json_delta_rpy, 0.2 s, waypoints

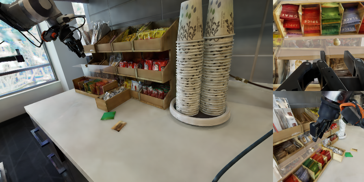R 588 272 265, 41 1 -91, -2 100 1, 40. Camera 208 -504 329, 66 65 -38, 66 -75 -12

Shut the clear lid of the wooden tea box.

{"arm": {"position": {"x": -0.5, "y": 14.2, "z": -22.6}, "rotation": {"roll": -0.2, "pitch": 3.0, "yaw": 1.4}}}
